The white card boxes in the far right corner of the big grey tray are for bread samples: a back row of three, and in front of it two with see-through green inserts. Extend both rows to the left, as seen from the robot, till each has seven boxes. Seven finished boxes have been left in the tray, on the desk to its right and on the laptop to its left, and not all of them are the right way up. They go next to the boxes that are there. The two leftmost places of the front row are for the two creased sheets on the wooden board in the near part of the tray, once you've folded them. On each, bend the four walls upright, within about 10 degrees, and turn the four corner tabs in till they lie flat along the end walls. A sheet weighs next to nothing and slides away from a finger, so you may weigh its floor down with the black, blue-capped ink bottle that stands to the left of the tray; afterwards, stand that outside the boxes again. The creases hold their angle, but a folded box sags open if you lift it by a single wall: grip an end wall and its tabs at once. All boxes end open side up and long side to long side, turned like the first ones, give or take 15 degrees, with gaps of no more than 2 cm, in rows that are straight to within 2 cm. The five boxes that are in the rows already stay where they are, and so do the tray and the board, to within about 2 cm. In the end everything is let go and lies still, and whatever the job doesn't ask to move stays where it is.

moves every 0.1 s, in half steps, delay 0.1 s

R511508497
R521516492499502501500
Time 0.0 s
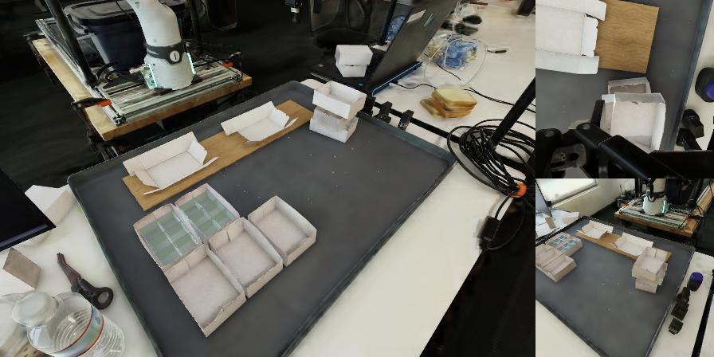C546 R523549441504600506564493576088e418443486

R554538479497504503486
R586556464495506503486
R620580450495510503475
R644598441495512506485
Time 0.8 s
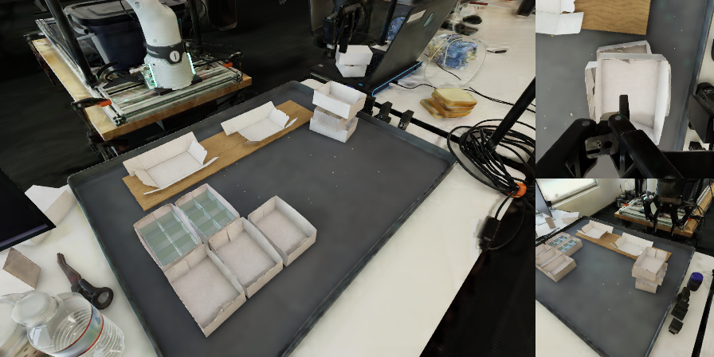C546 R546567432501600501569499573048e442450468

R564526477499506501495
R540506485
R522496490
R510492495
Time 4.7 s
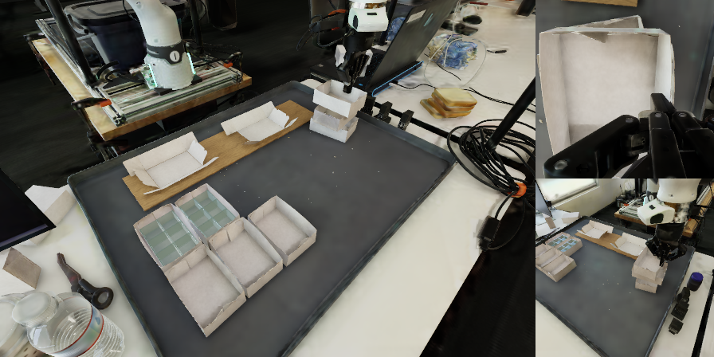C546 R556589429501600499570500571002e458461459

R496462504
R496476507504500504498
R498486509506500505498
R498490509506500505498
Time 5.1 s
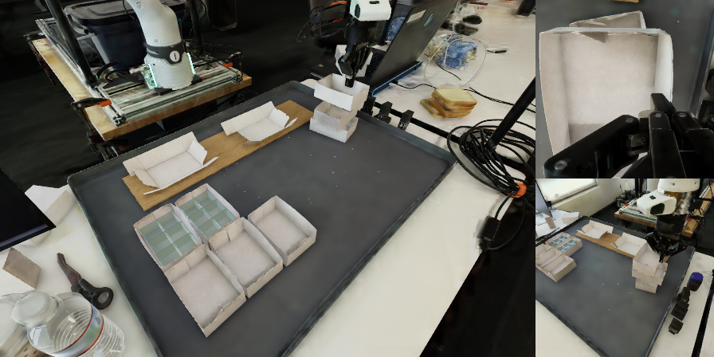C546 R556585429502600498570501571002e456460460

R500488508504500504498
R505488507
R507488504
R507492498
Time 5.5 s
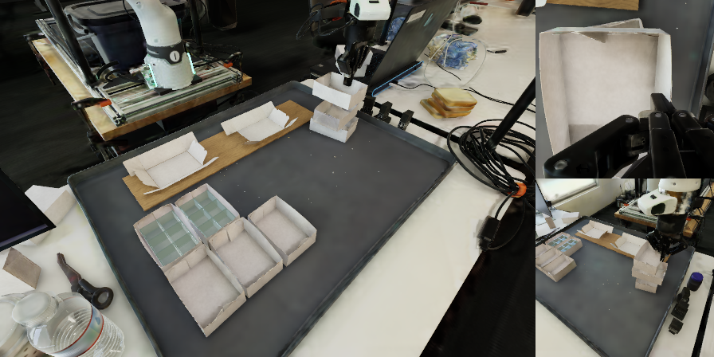C546 R555584430500600499570501571002e456459461

R505496497
R501502496
R500504497
R501506499
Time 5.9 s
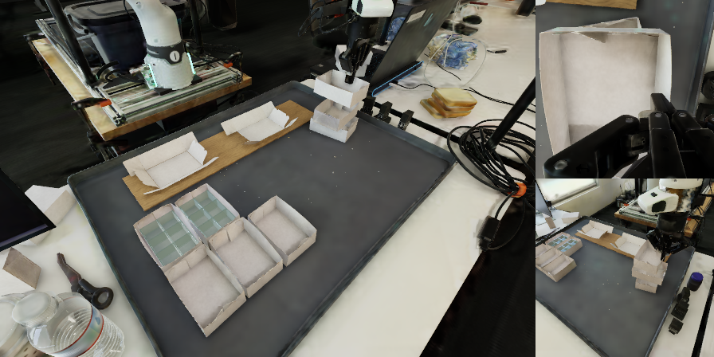C546 R556583430500600499570501571002e456459461

R501506501
R501506501
R501506501
R501506501
R501504499
R501504499
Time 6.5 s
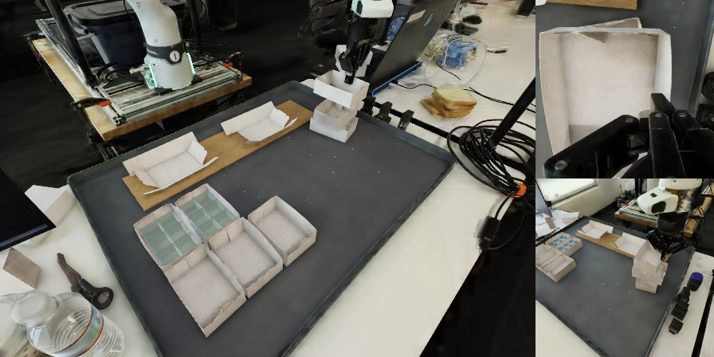C546 R556583430499600500570501571002e456459460

hold
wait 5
R499500486
R496500472
R484502434501502499498
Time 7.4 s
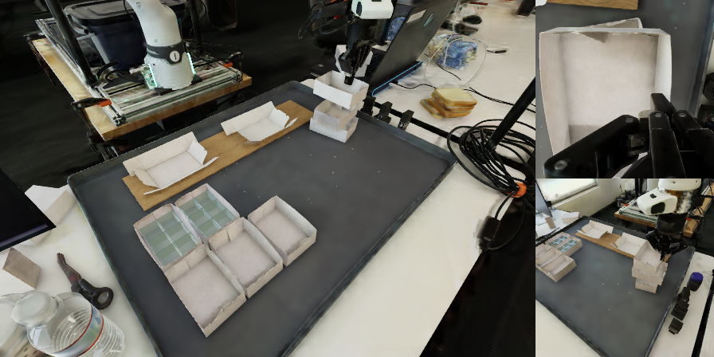C546 R556583429499600500570501571002e456460460

R473502401
R463504362501504499498
R456506340
R452508328501506499498
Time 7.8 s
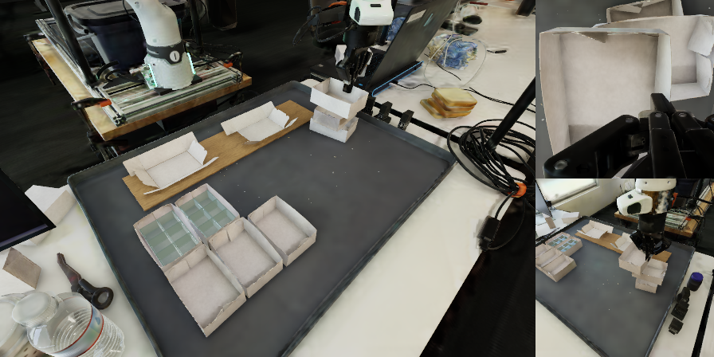C546 R551583414500600500571500570002e454461456

R454510330
R455510331503504500498
R457510335503504503498
R460508335503504503498
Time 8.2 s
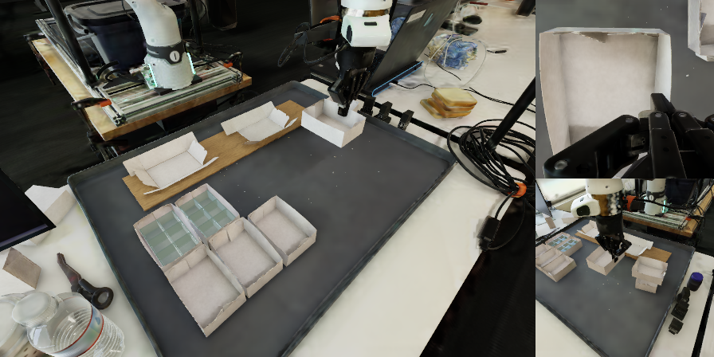C546 R542584387502600499573499568002e453464447

R461508334
R466508346504504501498
R471508356
R480522391
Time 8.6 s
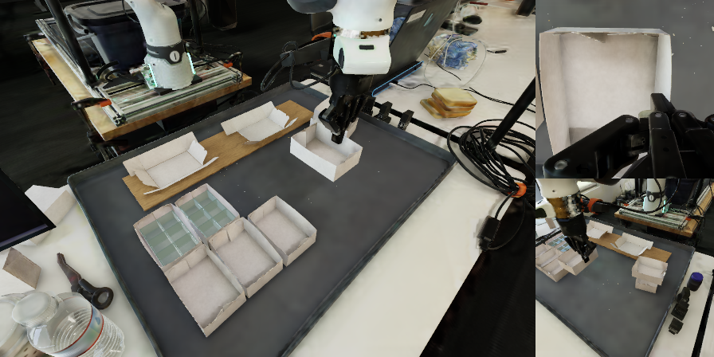C546 R534585362502600500575499566002e453471438

R489534420
R499558456
R502574480
R504578493
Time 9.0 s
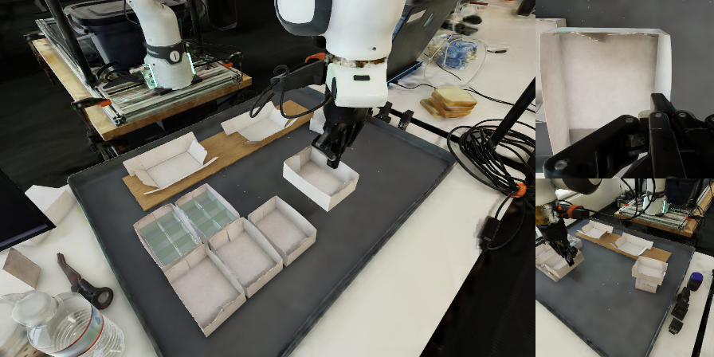C546 R531590349502600501575498566002e453479431

R504574493
R505550488
R505528488
R505510488
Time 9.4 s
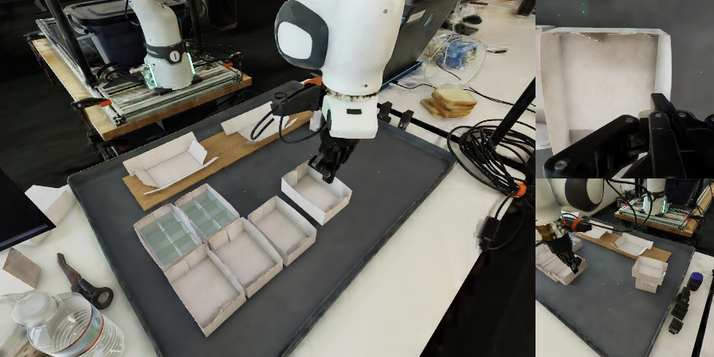C546 R531600350501600503575497566002e455484428

R505500488
R505496491
R504498493
R503500494
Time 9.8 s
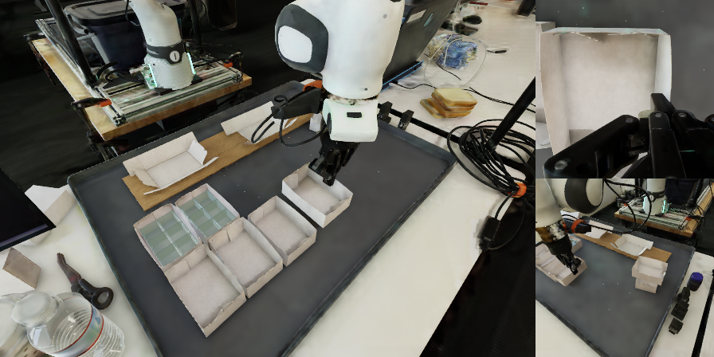C546 R531601349501600503575497566002e456485427

R503502497
hold
hold
hold
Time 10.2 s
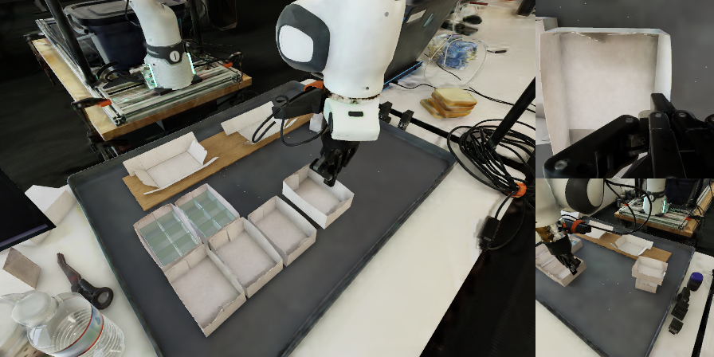C546 R531601348501600501575498566002e456485428

hold
hold
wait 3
R500500500500502500530
R500500500500502500530
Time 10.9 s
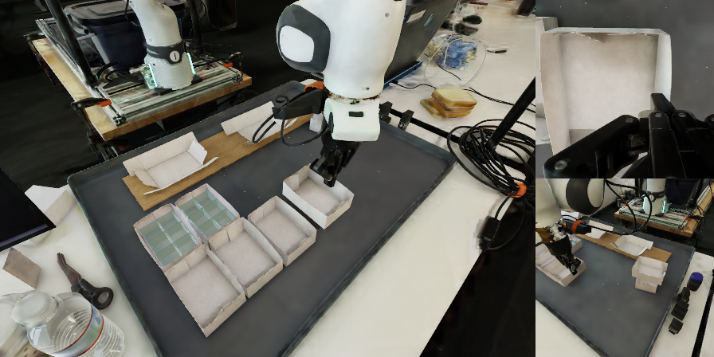C546 R531601348501600501575499566004e456485428

R500500500500502500527
R500500500500502500517
R500500500500502500507
hold
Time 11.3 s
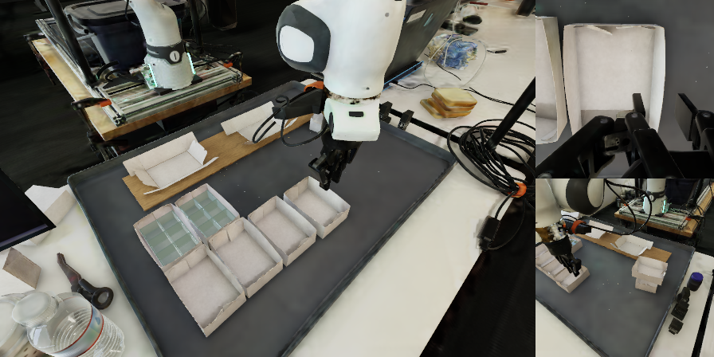C546 R531601348501600501575499566032e456485428

hold
hold
hold
hold
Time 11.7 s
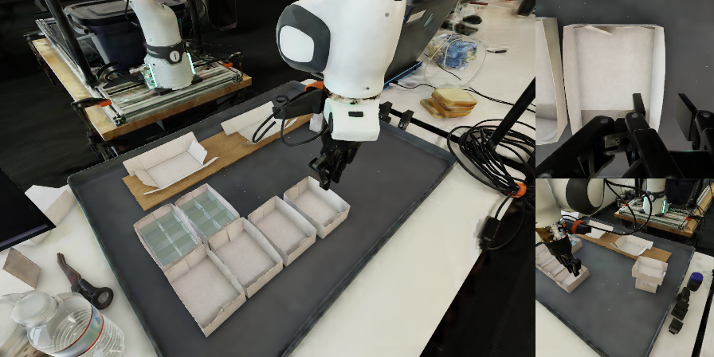C546 R531601348501600501575499566032e456485428

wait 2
R500486500
R500472500
R500446506500502500500
R499422513500504500500
R507424546501520501500
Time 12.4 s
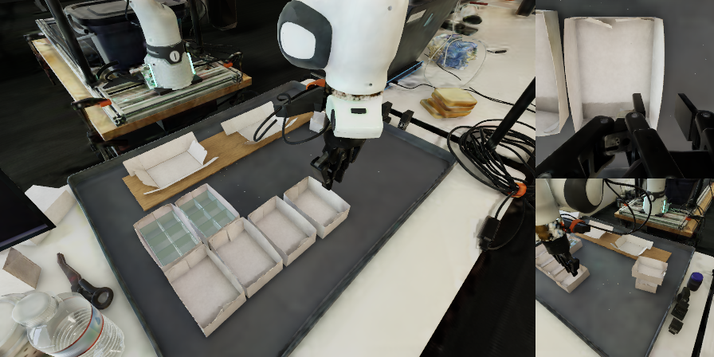C546 R533598347502600500576499565032e456484428

R513434579504536504500
R523452628506560505500
R527466664506578508500
R531470687506592508500
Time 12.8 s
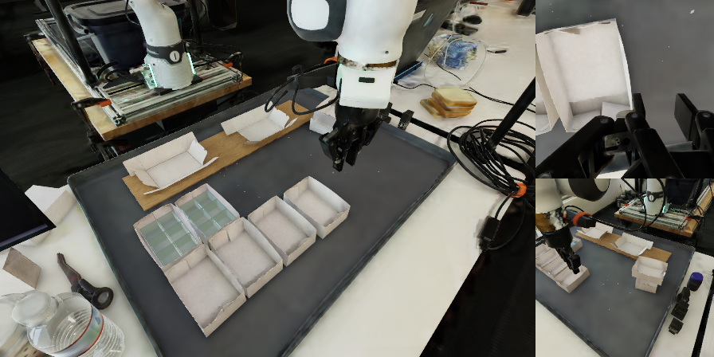C546 R539590355504600500588497547032e457479434

R532468692503598505500
R530468691502602504500
R526468687500604503500
R523470681500604503505
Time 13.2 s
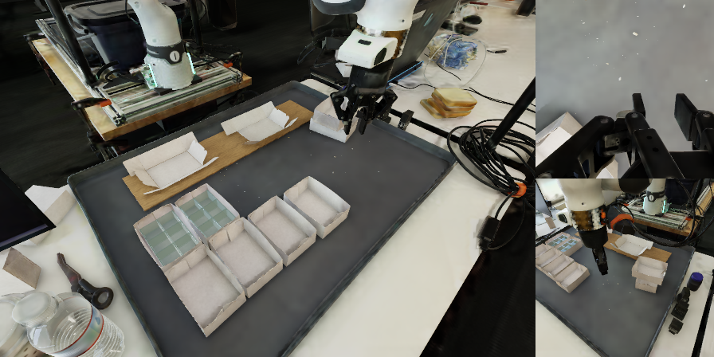C546 R550588382501600501600499499032e461472446

R522470676500602503505
R515474651500588503500
R508478626500574503500
R494482581500552503500
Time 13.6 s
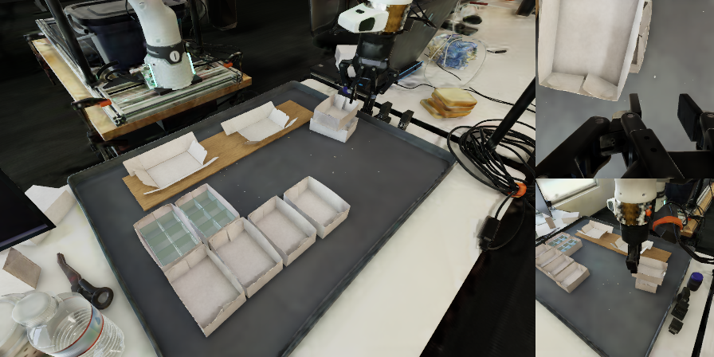C546 R558585407501600500587499451037e463466458

R483488549500532503500
R474490523501518501500
R471492511501508501500
R471492509
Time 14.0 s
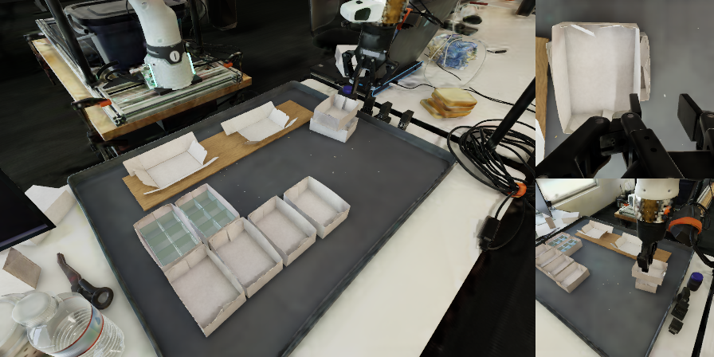C546 R560584414500600499577499437037e464465462

R475490513
R478490515
R478490515
R481492515
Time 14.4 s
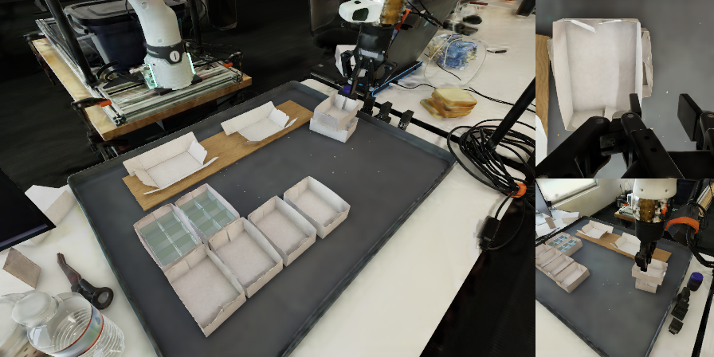C546 R559584413500600499577500436037e463465462

R486494512
R493496507
R499500504
hold
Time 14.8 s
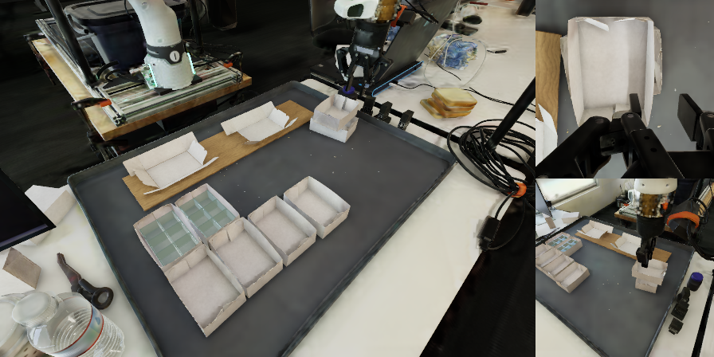C546 R556582415500600500577500436037e461463463

R504504498
R504502498
R504502498
R504502498
R504502498
R505502497
R504502496
R504502496
R504502496
R504502496
R504502496
R504502496
R503502497
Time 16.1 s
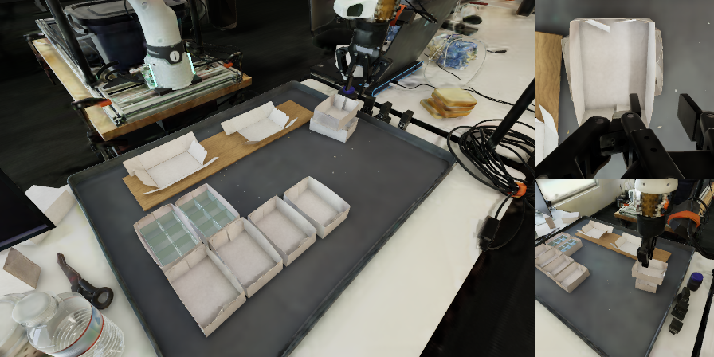C546 R557582415500600500577500436037e461462463

R503502497
hold
hold
hold
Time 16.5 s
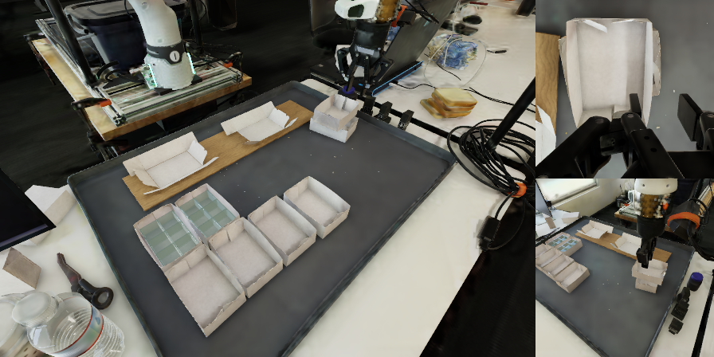C546 R557583415500600500577500436037e462463463

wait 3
R499520504
R499538504
R500570503
R503592503
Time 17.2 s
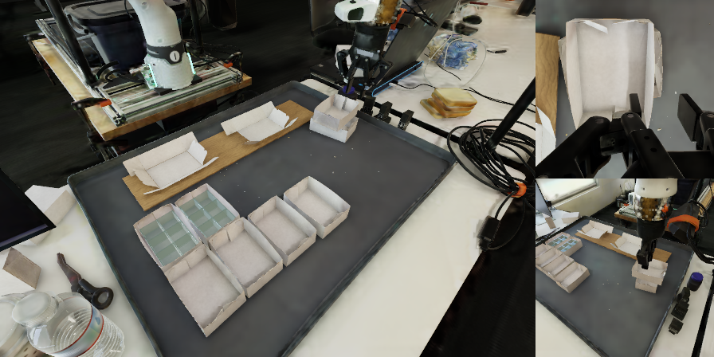C546 R557585415500600500577500436037e463464462

R503596503
R503588503
R503560503
R504534501
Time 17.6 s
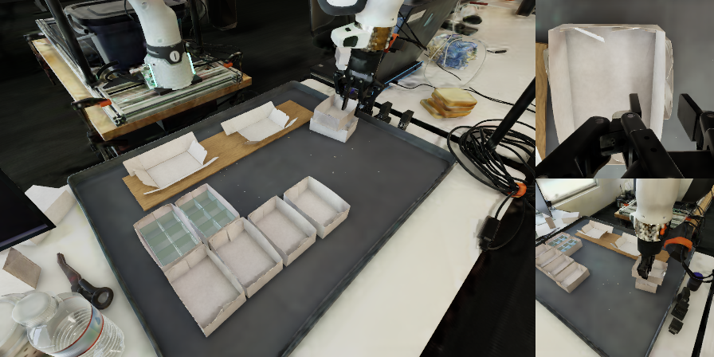C546 R557599416499600500577501436037e468469460

R504510501499500499463
R504498498500500497463
R504496498500500497466
R503496500499500499477
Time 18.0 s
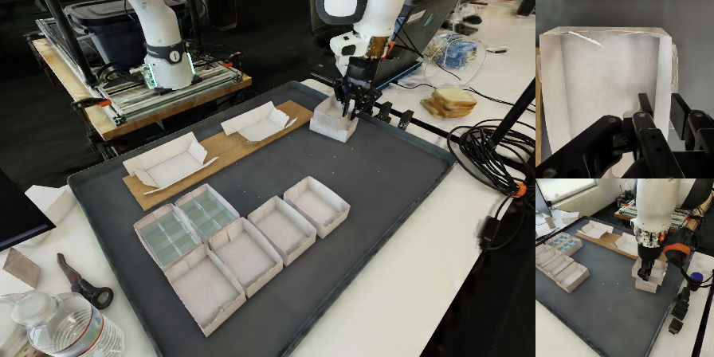C546 R557602416499600500577501436018e469471460

R503498500499500499488
hold
hold
hold
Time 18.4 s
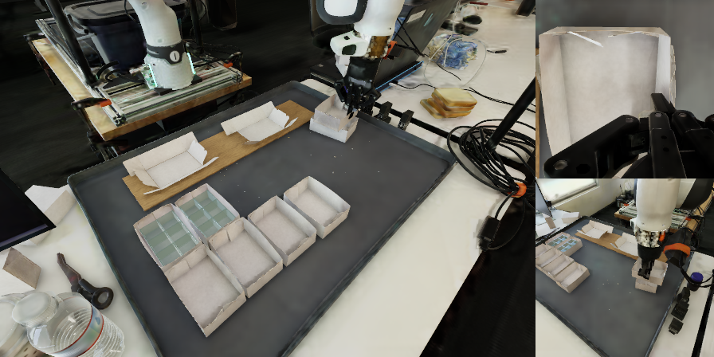C546 R558602416500600500577500436002e469471460

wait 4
R496486502
R496472502
R496456502
R496442502
R492450503
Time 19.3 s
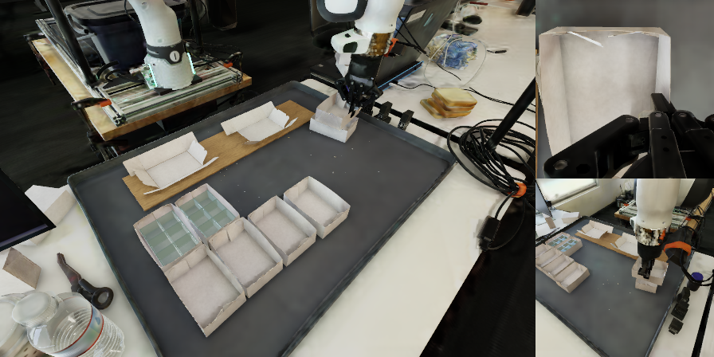C546 R559599415501600500577499436002e468470460

R486464506
R483480507
R482490508502498507498
R485494505
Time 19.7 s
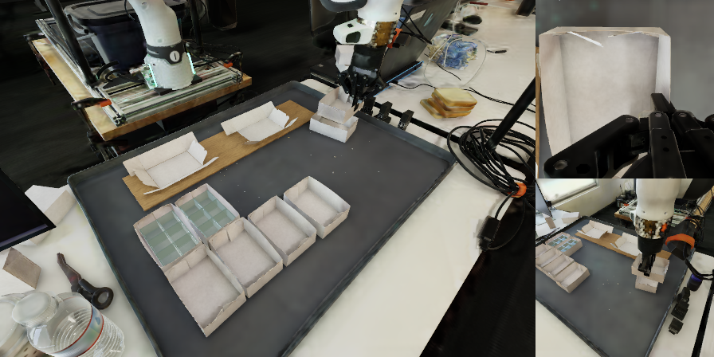C546 R559595415502600500577499436002e467468461

R489494503
R493494499
R494496497
R496498496
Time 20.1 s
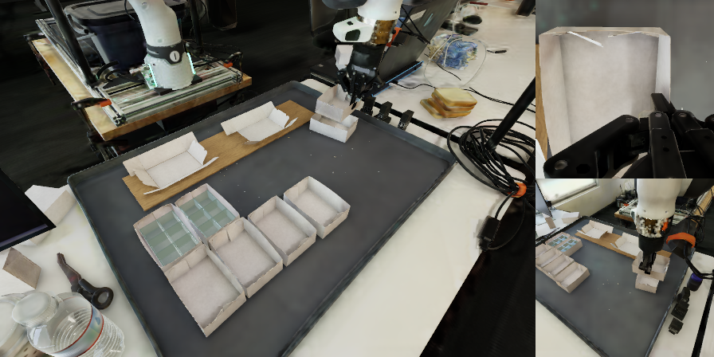C546 R558594416500600500577500436002e466468461

R497500497
hold
hold
hold
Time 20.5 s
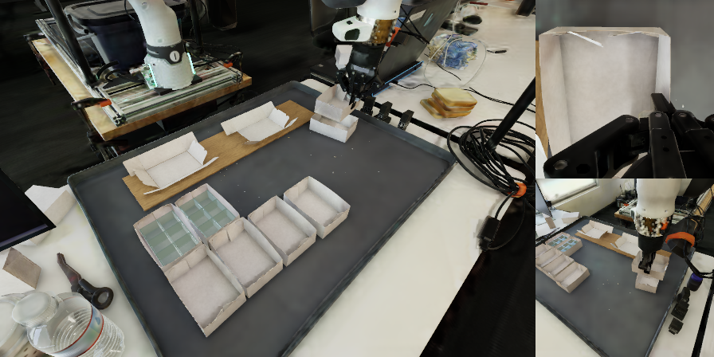C546 R557594416499600500577501436002e466467461

hold
R501500487500492500498
R499498475500482500498
R493496442501458499498
R491494414501436499498
R489492383501418499498
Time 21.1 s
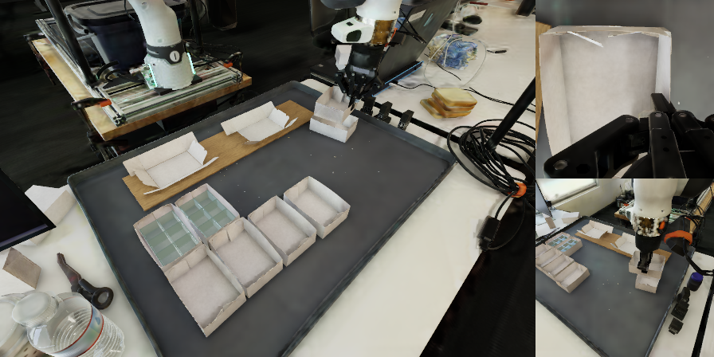C546 R556594412499600499585501448002e466467460

R491492369501406499498
R495496361503398500498
R501502361503396500498
R505508362504394501498
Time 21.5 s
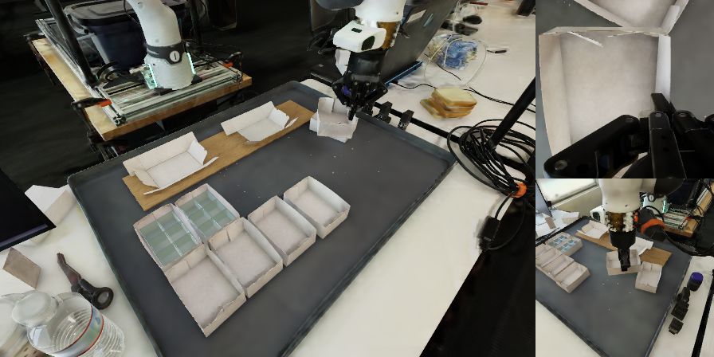C546 R551590394499600498600501493002e463469452

R508510362504394501498
R510512372504402501498
R513514380504410498498
R516534410504434498498
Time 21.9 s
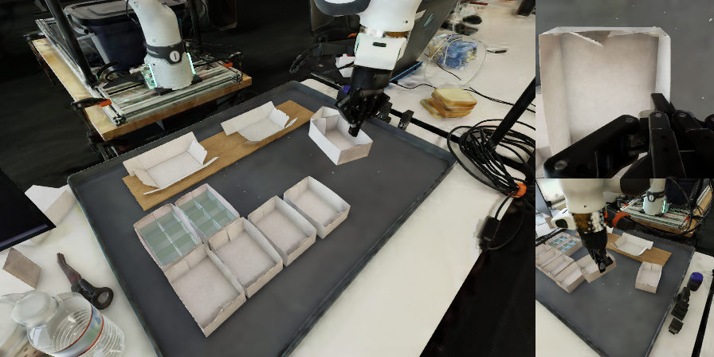C546 R548589375498600498589503545002e461474443

R518554432504456498498
R519576458504476498498
R518592474503488497498
R519590479504494496498
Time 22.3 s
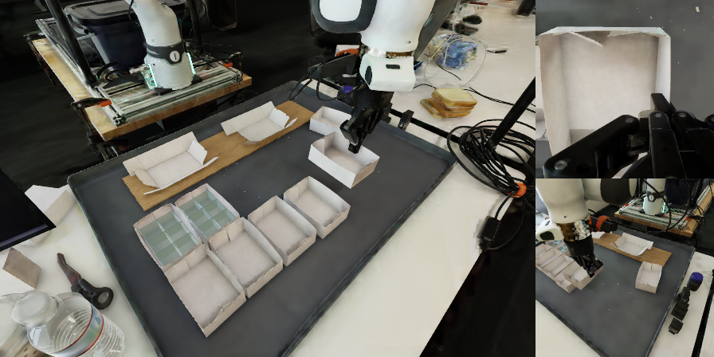C546 R547594366497600499576503565002e462480437

R522580479501498493498
R521556476500500492498
R521534476500500492498
R521518476500502492498
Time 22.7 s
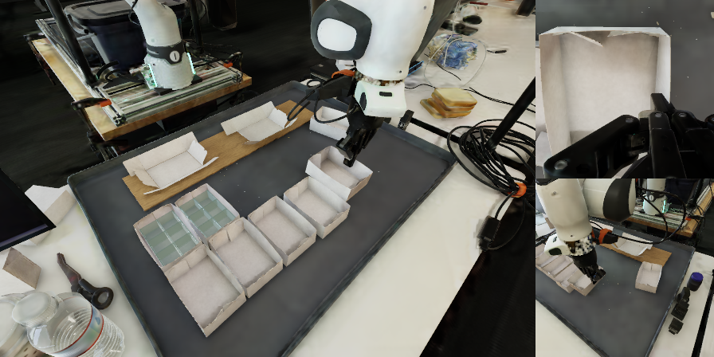C546 R546604367496600500575503567002e464485435

R523512478500502492498
R522512479500502492498
R519514482500502494498
R515516484500502494498
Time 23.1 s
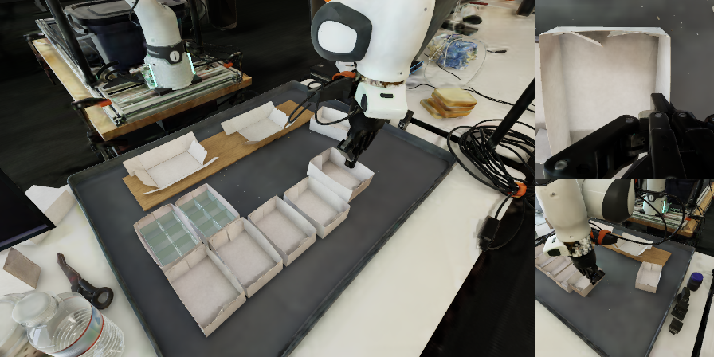C546 R547604365497600500575502566002e464486434

R512514487
R508508494
R504502498
R501496501
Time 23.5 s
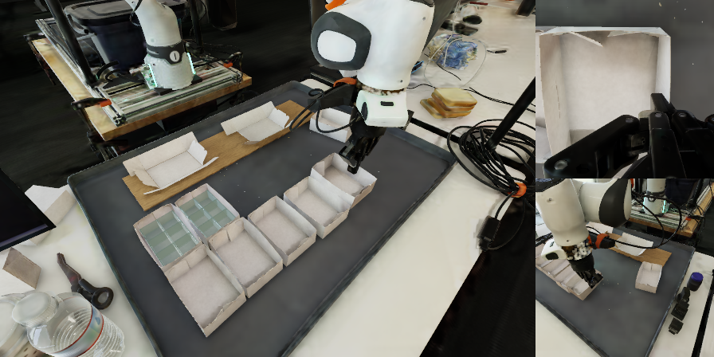C546 R549606363499600500575501566002e465489432

R500494503
R497496503
R497498503
R495498503
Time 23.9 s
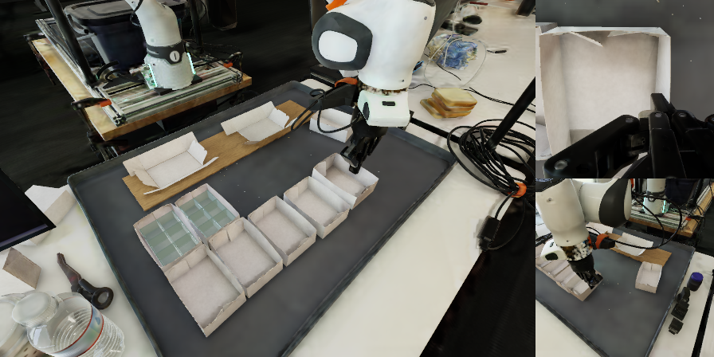C546 R549606363500600500575501566002e465489432

R495498503
R495498503
R495498503
R495498503
R495498503
R495498503
R495498503
R495498503
R496498502
R496496502
R497496500
R497496500
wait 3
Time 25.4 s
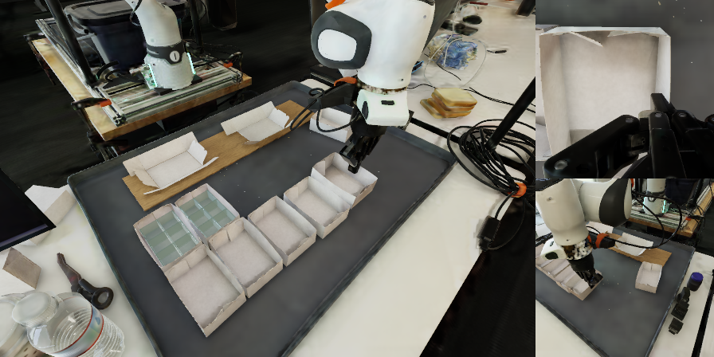C546 R549606363500600499575501566002e464489432

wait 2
R501508501
R503516503
R503526503
R504534501
R507532498
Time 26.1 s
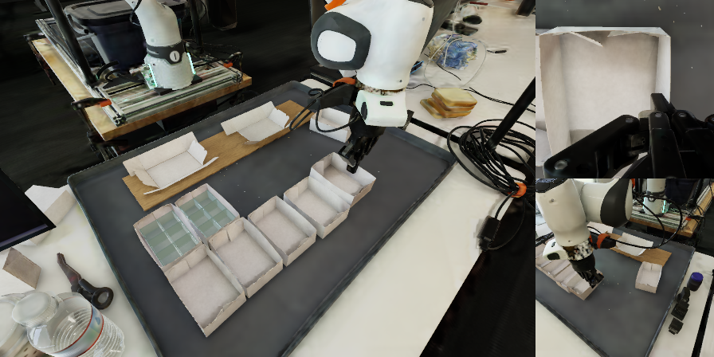C546 R548607364498600500575501566002e465489433

R511530494
R514524491
R515520489
R515516489
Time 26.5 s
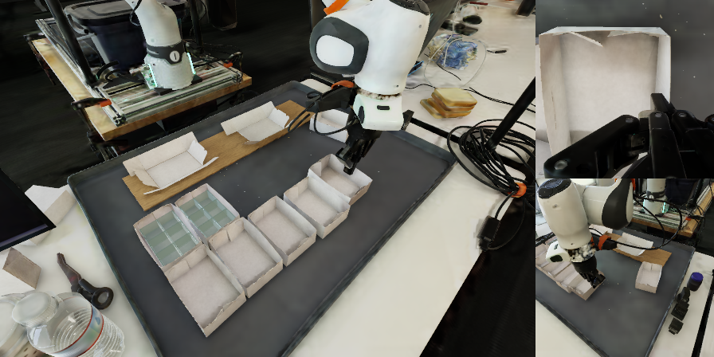C546 R547609365497600501575502566002e465489432

R518516489
R515514489
R512510492
R510504492
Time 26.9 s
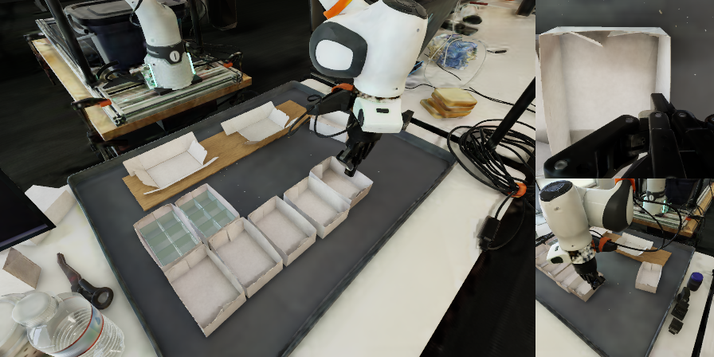C546 R548610365499600500575501566002e465490432

R507500495
R504498496
hold
hold
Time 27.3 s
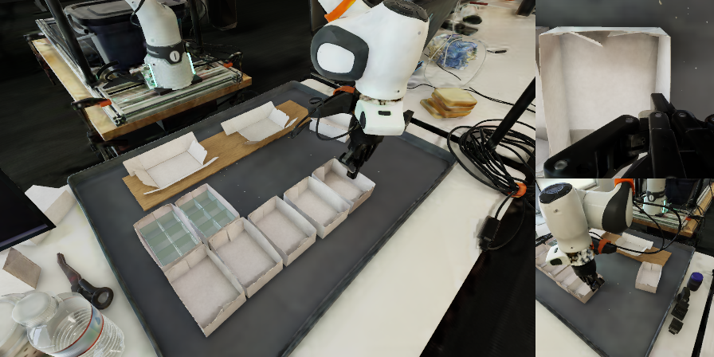C546 R550611364500600499575501566002e466492432

hold
R497500503
R497500503
R497500503
R497500503
R497500503
R497498503
R497498503
R497498503
R497498503
R497498503
R497498503
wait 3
R499498501500500500530
R499498501500500500530
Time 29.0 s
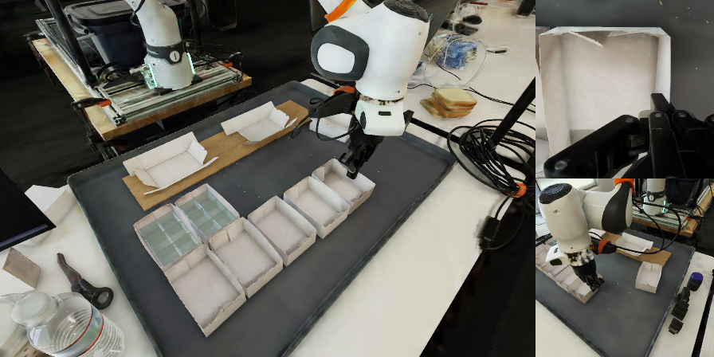C546 R549611364499600499575501566004e466492432

R499498501500500500527
R499498501500500500516
R499498501500500500507
hold
